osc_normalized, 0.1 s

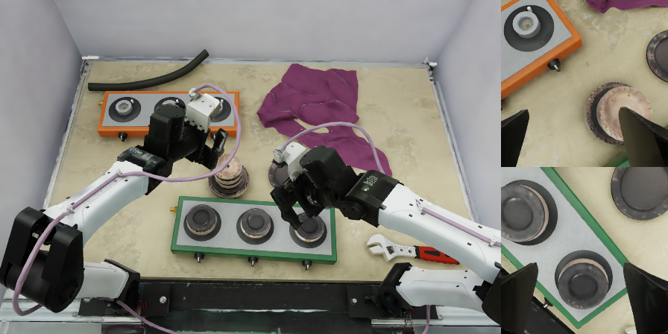R 196 -84 141, 42 45 -78, 73 -69 -1, 87. L 348 131 160, 72 -45 -52, -55 -83 -4, 88. Camera -175 32 962, 49 -1 -87, 1 -100 1

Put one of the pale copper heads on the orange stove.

[0.000, 0.000, 0.000, 0.000, 0.000, 0.000, -0.99, -0.012, -0.057, 0.005, 0.007, 0.023, -0.021, -1.00]
